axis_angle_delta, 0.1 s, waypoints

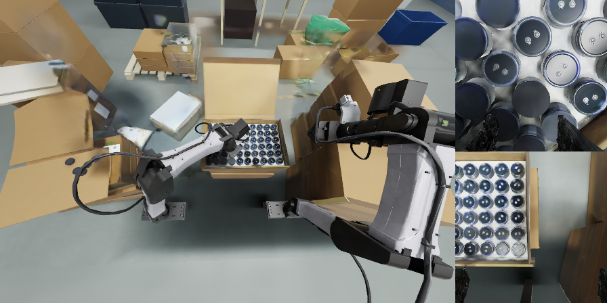R 273 -353 334, 43 3 -90, -1 -100 -4, 94. L 298 -33 111, 15 -16 -98, -71 -70 0, 45. Camera 57 -1 752, 34 -1 -94, -2 -100 1

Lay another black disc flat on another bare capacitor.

right position: 0.0 0.0 0.0; rotation: 0.73 -0.53 0.43 0.1
left position: 0.1 5.0 1.0; rotation: 0.80 0.57 -0.18 2.3; gripper: 4.5
